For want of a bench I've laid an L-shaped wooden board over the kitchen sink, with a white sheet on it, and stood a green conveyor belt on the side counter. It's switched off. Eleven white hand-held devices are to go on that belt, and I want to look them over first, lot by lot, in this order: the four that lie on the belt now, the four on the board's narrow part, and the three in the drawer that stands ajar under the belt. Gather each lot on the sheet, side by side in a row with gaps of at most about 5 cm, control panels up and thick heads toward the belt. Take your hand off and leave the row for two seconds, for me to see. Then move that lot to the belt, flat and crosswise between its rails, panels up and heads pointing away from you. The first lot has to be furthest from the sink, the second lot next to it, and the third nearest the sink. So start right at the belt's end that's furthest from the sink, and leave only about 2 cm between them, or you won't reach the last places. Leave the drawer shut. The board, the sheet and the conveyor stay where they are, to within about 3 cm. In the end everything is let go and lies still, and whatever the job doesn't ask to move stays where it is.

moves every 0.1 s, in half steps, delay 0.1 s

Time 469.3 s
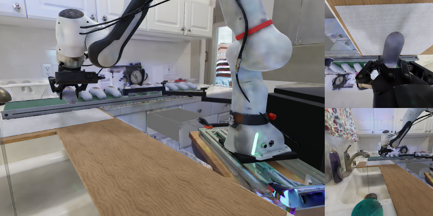C513 R399532453466582547418498443058e523425412

R461470575502496496490
R459478571503496495490
R456482572501496494490
R455482573501496494490
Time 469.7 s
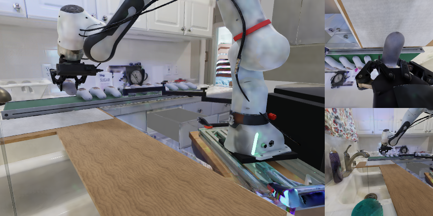C513 R394527464465582546418498443058e521427416

R454480575501496494490
R454480575
R455478573
R453480572
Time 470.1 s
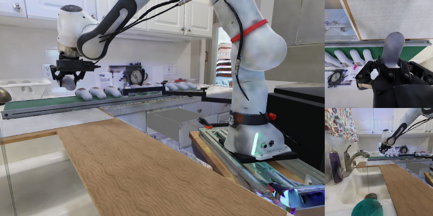C513 R388524475465582546418498442058e518430420

R451482571
R451490573
R448500574
R449518572
